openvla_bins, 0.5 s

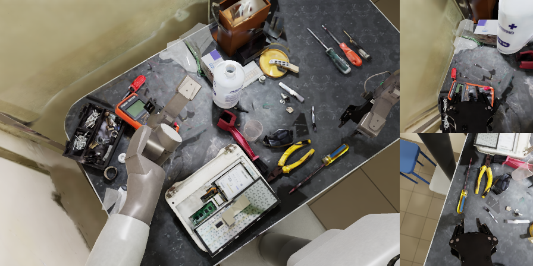R 443 -14 942, -24 53 82, -77 -62 17, 36. L -115 -77 918, -7 -39 92, 77 57 30, 39. Camera 985, -1 -26 -97

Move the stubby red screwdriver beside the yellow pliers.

120 155 124 117 124 163 133 89 95 154 132 110 115 144
